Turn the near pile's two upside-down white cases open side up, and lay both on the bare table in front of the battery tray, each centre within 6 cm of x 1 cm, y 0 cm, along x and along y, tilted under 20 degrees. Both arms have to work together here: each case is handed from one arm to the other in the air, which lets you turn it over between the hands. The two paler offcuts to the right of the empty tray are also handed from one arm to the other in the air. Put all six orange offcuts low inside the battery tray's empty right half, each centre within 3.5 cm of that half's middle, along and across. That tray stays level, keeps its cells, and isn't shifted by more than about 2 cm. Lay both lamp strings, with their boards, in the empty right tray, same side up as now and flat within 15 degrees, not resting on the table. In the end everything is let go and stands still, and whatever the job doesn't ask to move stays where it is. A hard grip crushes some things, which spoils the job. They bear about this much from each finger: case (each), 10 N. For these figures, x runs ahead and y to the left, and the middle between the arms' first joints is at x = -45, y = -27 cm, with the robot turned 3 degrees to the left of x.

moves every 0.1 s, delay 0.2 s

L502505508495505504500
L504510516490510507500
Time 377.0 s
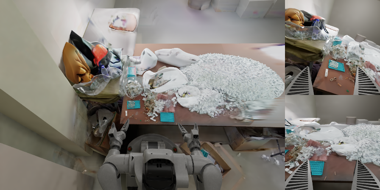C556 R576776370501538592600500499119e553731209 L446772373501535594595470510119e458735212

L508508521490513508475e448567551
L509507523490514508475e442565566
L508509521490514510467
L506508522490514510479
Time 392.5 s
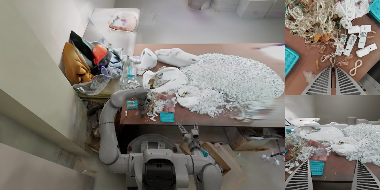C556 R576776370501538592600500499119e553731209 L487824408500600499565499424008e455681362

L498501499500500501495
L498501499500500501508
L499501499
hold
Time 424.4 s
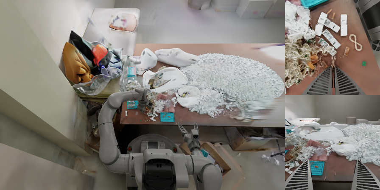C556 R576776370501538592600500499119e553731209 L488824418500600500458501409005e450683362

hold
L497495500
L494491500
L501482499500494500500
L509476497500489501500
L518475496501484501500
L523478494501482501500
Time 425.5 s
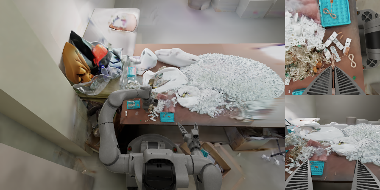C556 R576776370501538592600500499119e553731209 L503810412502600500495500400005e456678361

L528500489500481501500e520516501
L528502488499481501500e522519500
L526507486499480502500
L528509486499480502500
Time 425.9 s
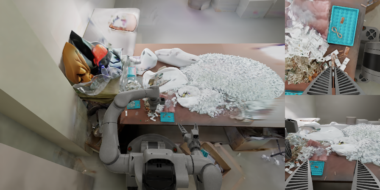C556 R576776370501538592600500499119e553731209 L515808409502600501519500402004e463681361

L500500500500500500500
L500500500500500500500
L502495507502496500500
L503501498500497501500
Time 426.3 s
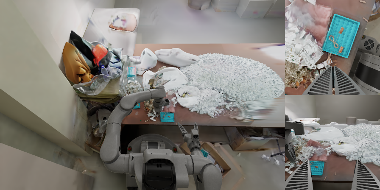C556 R576776370501538592600500499119e553731209 L522809408502600502532501405001e469685361

L497502499
L497500500
L497500500
L497500500
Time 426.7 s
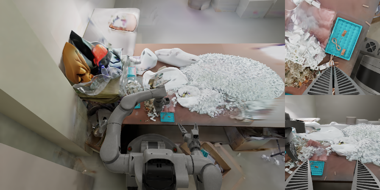C556 R576776370501538592600500499119e553731209 L522809407502600502533501406001e469685361

hold
hold
hold
hold
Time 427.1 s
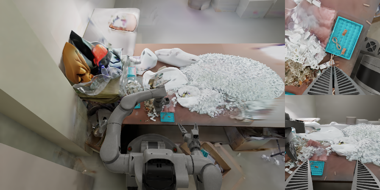C556 R576776370501538592600500499119e553731209 L522809407501600502533501406001e470686361

L500504501499502500520
L501508503499503500520
L501507508501504500511
L502505507501504500500
L501504507501504501500e514493496
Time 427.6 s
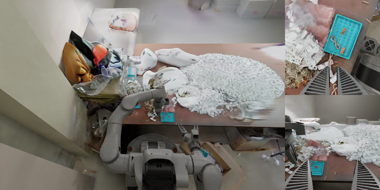C556 R576776370501538592600500499119e553731209 L522812407501600499530499405020e472686360

L501503507501503501500e514493495
L505500507501503499500
L503502505501503499500
L500503505
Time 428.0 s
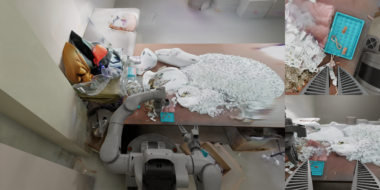C556 R576776370501538592600500499119e553731209 L522815408501600499526499404020e475686359

L499502505e508498497
L499501503e508497497
L503496506
L501497504
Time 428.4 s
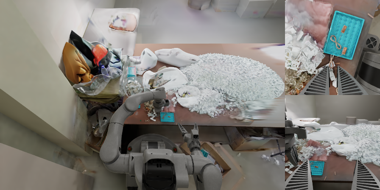C556 R576776370501538592600500499119e553731209 L522816408501600499526499403020e476685359

L500499503
L500499503
L500499502
L499499502
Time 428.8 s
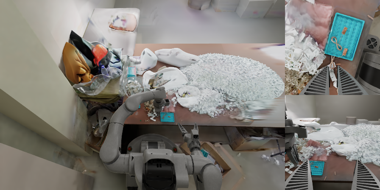C556 R576776370501538592600500499119e553731209 L522815409501600500525500403020e477685358

hold
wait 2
L502502500
L503503501500501501500
L504505500
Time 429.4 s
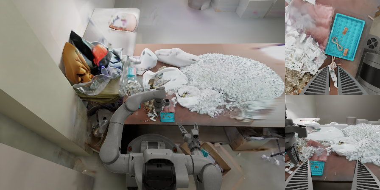C556 R576776370501538592600500499119e553731209 L522815409501600500525500403020e478685358

L504505499
L503506498
L502506499
L502506498
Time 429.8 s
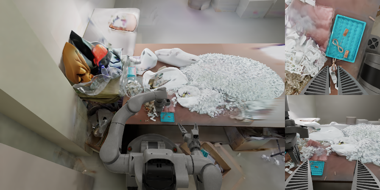C556 R576776370501538592600500499119e553731209 L523816410500600501524501403020e480686357

L501506498e507505497
L500507498e507505497
L502505500
L502505500
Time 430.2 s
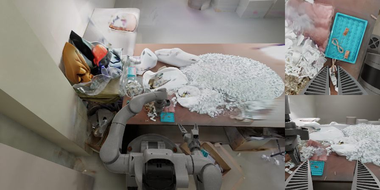C556 R576776370501538592600500499119e553731209 L523819410499600500524500403020e482687357

L502505498
L501504496
L500502497
L500502497
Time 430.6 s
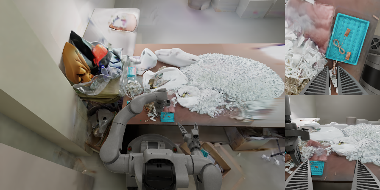C556 R576776370501538592600500499119e553731209 L524819410500600501524501403020e483688356

L501502497
L501502497
L501502497
L500501498
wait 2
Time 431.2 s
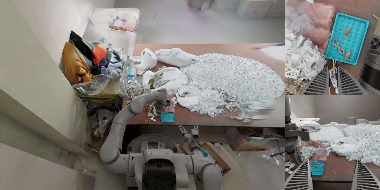C556 R576776370501538592600500499119e553731209 L524820410500600501524501403020e483688356

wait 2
L501500500499500500495
L501500500499500500495
L499500502501500501495
L498500502501500501495
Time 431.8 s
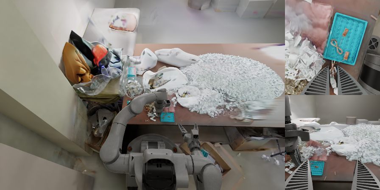C556 R576776370501538592600500499119e553731209 L524820409500600500524500403015e483688356

L499499499500500500495
hold
hold
hold
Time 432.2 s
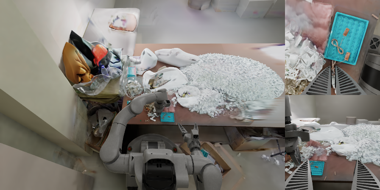C556 R576776370501538592600500499119e553731209 L524820409500600500524500403009e483688356

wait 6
L498499500
L495498499
L494496499
L494495499
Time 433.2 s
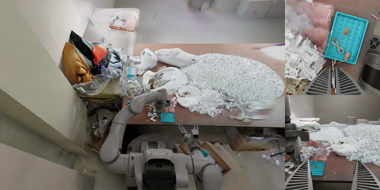C556 R576776370501538592600500499119e553731209 L523820409500600500524500403009e482687357

L495493500
L496491500
L498494500
L499498501
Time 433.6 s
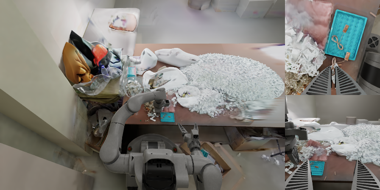C556 R576776370501538592600500499119e553731209 L521817409500600500524500403009e479685358

hold
hold
L505497499505494497500
L511494497509488495500
L509496491510486495500
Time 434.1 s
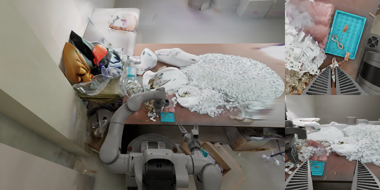C556 R576776370501538592600500499119e553731209 L524815410502600504527503404009e475685359

L510500489511485494500
L515503487512485494500e467513506
L519503486513483493500e473513504
L522504488513483492500e480515503
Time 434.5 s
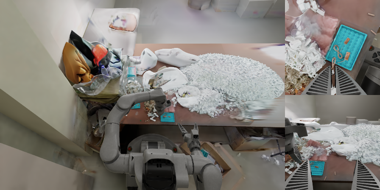C556 R576776370501538592600500499119e553731209 L529814407508598518543513411009e463687362

L518507489511485493500e488517502
L514509489508489495500
L509506494504495497500
L506509494501497498500
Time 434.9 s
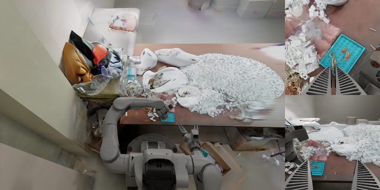C556 R576776370501538592600500499119e553731209 L537815404511593536561522424009e458692363

L504510497502496499500e509496499
L504510496502496499500e512492499
L507502500503498498500
L506502501503499498500
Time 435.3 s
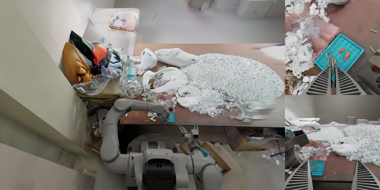C556 R576776370501538592600500499119e553731209 L538818402511592538565522427009e459693363

L502505500
L500508500e511490498
L500508500e514487498
L505499504
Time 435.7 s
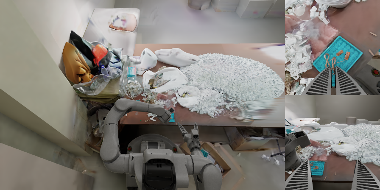C556 R576776370501538592600500499119e553731209 L538821401511591539566523428009e461692362

L503499502
hold
L500501501500499500508
L500501501500499500508
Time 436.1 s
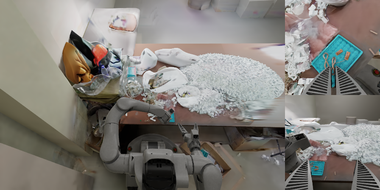C556 R576776370501538592600500499119e553731209 L539820402512591540565523428011e463689362

L499501502500499500505
L499501501
hold
hold
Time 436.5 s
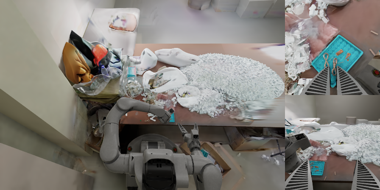C556 R576776370501538592600500499119e555733210 L539821402512591540566523429016e463689362

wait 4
R498502504499493495500 L500493500500501499500
R496504508499486491500 L500486500
R495506511499483489478 L500483500502503493500
R494507510498483489478 L500484500504506489500
R494507510498483490469 L497485502504506487500e461488499
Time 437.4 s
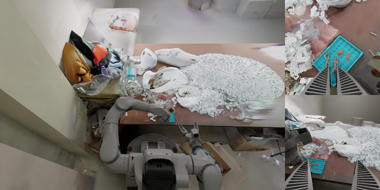C556 R575779373489541591598488517100e564738213 L539816402518589541565520427016e457687362

R495507509499483490480 L497485502504506487500e463489497
R496508509499483489469 L500481504506506487500
R495507510499483489480 L499483502505506487500
R495507510499483489469 L497485501504506487500
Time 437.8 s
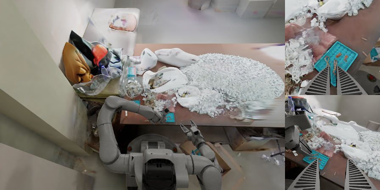C556 R574782375476546586590476538062e579745218 L539812402535583543562514423016e444685361

R496507509499483488480 L496484502504506487500
R497507509499483488469 L496484501504506487500
R498507509499483488480 L496485501504506488500
R498507509500483488492 L496486500504506488500
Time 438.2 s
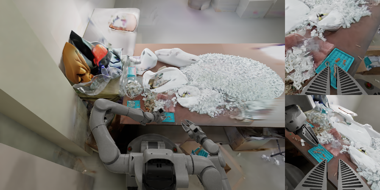C556 R572786378463554576571464560011e597748229 L538806402555571543555508417016e427688357

R498507509500482488500 L495486499504506487500e464517482
R499507509499482488500e539492533 L494487499504506487500e466520481
R499507510499483488500 L493490499503505487500
R498507509499483488500 L491491500503505488500
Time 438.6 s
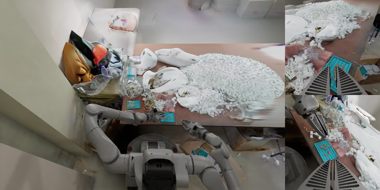C556 R571790381455562564548456576007e611746241 L537800401571557541548503412016e415693351

R498507509499483488500 L490491500504506488500
R497508508499483488500 L489491500505506487500
R497509508499482488500 L488493499504506488500
R498509508499482488500 L487496498504506488500
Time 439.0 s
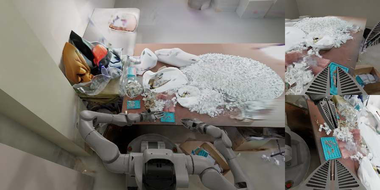C556 R570794383452571552522453585007e623741255 L533795402584541537540500409016e408700346

R499507508500483488500 L488496498504506488500
R499507508500483488500 L488498497504506488500
R499508508499482488500 L488499497504506488500
R500507509499482488500 L488501495504507488500
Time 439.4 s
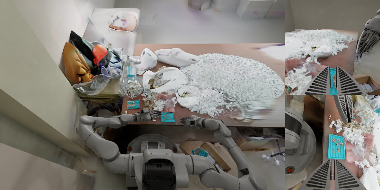C556 R569799385453579538493453588007e631734270 L528792401592523531532499405016e408711344

R500505510500483488500 L488502496504506488500
R501504511500483488500e508476542 L489504495504506488500e518544496
R501504511500483488500e502489542 L489506494503507488500e523547494
R502495521503482488500 L493510493501504493500
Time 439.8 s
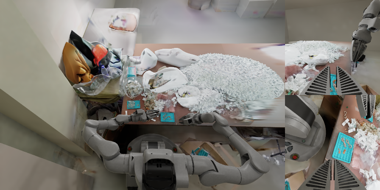C556 R568805384457587524469460586007e635727283 L524790402597506525525500403016e412721344

R502490526504482488500 L500509493
R499490527503481489500e480533543 L502501497
R492491525503482491500
R493497520502483491500
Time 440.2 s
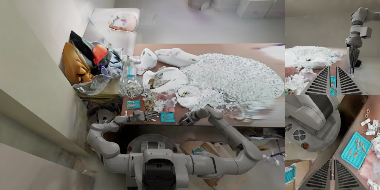C556 R569809386468594513442470576007e632730298 L522793400598501521521500402016e416730343

R493502515501483490500
R498498518502483489500
R501493522503483489500
R501492523503485491500
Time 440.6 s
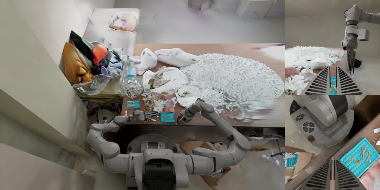C556 R567815388482598502420484557007e626732314 L522793400598500521521500402016e416730343

R500493521503488492500
R499496516502490493500
R499495512502494496500
R499496510501494497500
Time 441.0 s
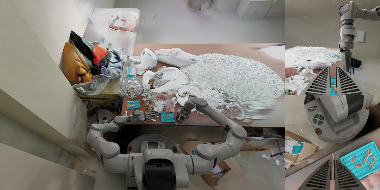C556 R567815392492600501410492544007e624726324 L522793400598500521521500402016e416730343

R501502504500492495500e494490515
R500502506500491494500
R498499510501492495500
R499499506501494497500
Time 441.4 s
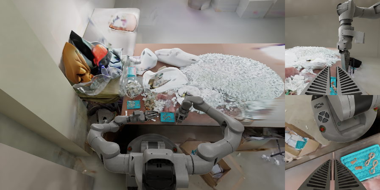C556 R567816393498600500406498534007e622723329 L522793400598500521521500402016e416730343

R500498504501497499500
R501500502e500493504
Re500493503
R500496505
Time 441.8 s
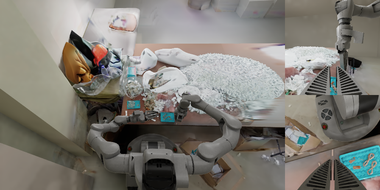C556 R567817393500600499405500530007e620722331 L522793400598500521521500402016e416730343

R500498503
hold
hold
hold
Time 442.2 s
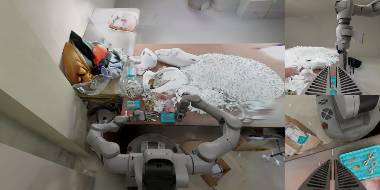C556 R567816395500600501405500530007e621721332 L522793400598500521521500402016e416730343

hold
hold
hold
R499502499
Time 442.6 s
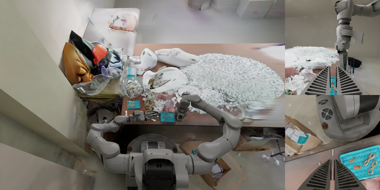C556 R567816395500600500405500530007e621721332 L522793400598500521521500402016e416730343

R499504498499501500500
R500506497
R500507496e502489502
R499507495e503486502
R498498505502501500500
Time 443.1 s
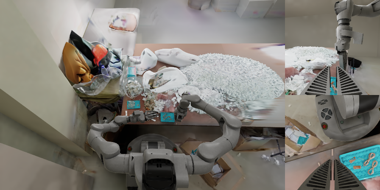C556 R568820392500600498405501531007e621720332 L522793400598500521521500402016e416730343

R497500502
R499505497
R500506497e501490502
R500506496e501488503
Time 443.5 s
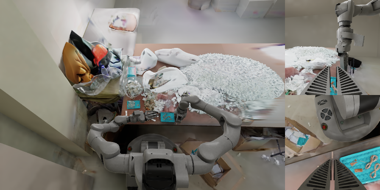C556 R567821393500600499405500532007e621717333 L522793400598500521521500402016e416730343

R498498505
R497501502501501500500
R499506498
R499506498e499493503
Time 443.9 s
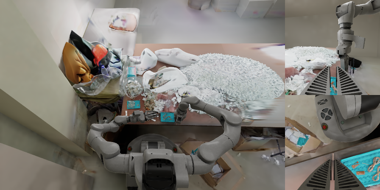C556 R567821393500600500406500533007e621714333 L522793400598500521521500402016e416730343

R500507497e499491504
R500500500
R500500500500500500500
hold
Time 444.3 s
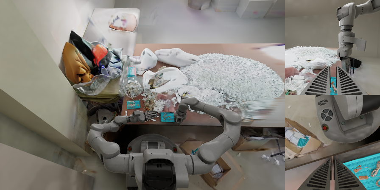C556 R567824392500600500406501533007e621713334 L522793400598500521521500402016e416730343

hold
hold
hold
R500501500
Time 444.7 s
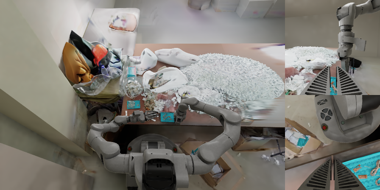C556 R567824392501600500406501533007e621713334 L522793400598500521521500402016e416730343

R500503502
R499502502
R500500500
hold
hold
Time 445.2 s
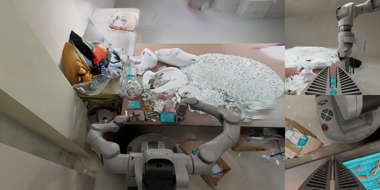C556 R567824392501600499406501533007e621713334 L522793400598500521521500402016e416730343

hold
R500500502
R500500504
R499500503
R500500500
R500500500
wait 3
R500500502
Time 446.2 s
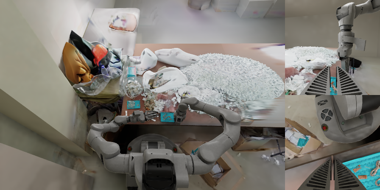C556 R567824392501600499406501533007e621713335 L522793400598500521521500402016e416730343

R500501504
R499500503
hold
hold
hold
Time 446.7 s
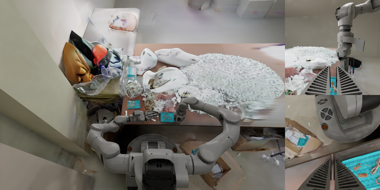C556 R567824393501600500406501533007e621713335 L522793400598500521521500402016e416730343

R499500499500500501495
R499500499500500501495
hold
hold
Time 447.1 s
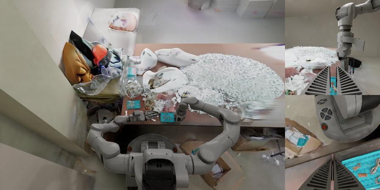C556 R567824393501600500406501534002e621713335 L522793400598500521521500402016e416730343

hold
R499500500500500500509
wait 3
R500495502
R500491503
